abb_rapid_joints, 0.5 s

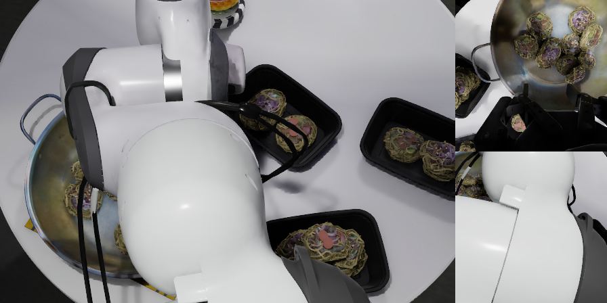R joints -12 30 -10 -100 8 127 51, 611 -225 162, -3 5 -100, 97 24 -2, 69. Camera 141 -13 1105, 40 -25 -88, -53 -85 0
MoveAbsJ [-12.1,29.7,-9.8,-100.3,8.5,126.9,51.1], vmax, fine, tool0;
g_MoveTo 68.7;

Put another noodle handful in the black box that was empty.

MoveAbsJ [-11.0,30.0,-9.3,-99.3,7.9,125.8,52.0], vmax, fine, tool0;
g_MoveTo 68.5;
